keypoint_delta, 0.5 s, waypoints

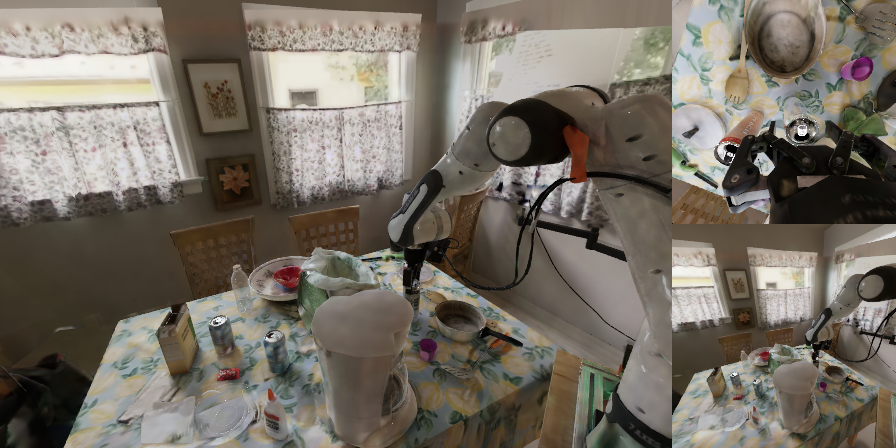R 231 585 854, -1 100 0, -51 0 -86, 88. Camera 722, -2 36 93, 100 7 0

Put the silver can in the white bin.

R499502502499500500499500500
